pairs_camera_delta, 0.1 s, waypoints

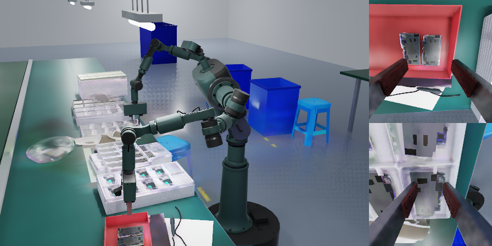R -331 1 2418, 0 94 35, 95 -10 28, 35. L -208 315 1333, -4 95 32, -19 -32 93, 61. Base. Head 11 62. Camera 871, 0 -94 -34

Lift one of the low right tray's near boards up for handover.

R: position x=-2 y=+0 z=+2 rotation rx=-0.1 ry=+0.4 rz=-0.2 | L: position x=+0 y=+0 z=+0 rotation rx=+0.1 ry=+0.6 rz=+0.0 grip=+1
